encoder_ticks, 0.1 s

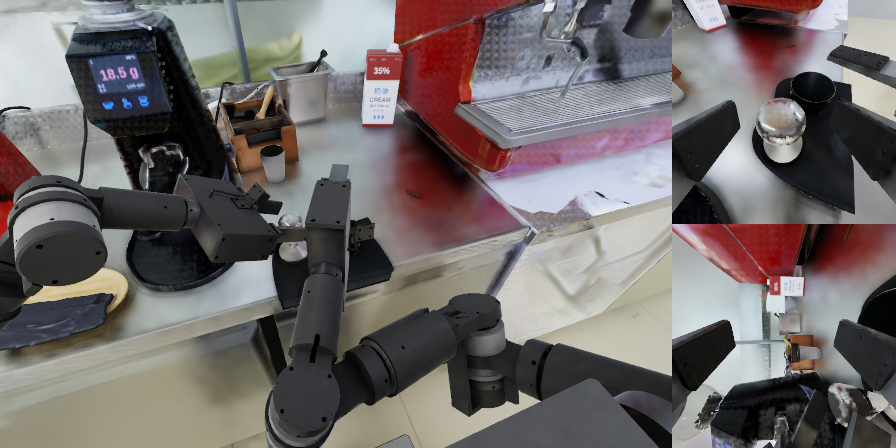R joints 146 -110 2 86 -38 -128 -11, 511 -167 149, 90 -44 -6, -6 2 -100, 86. L joints -142 -98 149 -88 -44 61 -1, 546 -83 94, 25 -79 -55, -95 -30 0, 75. Torso joints 411. Base. Head -20 44. Camera 143 -28 468, 68 -24 -69, -34 -94 0
3704,794,2074,3023,1616,590,1917,86,436,933,3739,1051,1546,2741,2041,75,411,0,0,2048,1823,2548

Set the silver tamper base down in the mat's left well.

3704,794,2074,3023,1616,590,1917,86,425,940,3732,1036,1536,2756,2035,80,411,0,0,2048,1823,2548
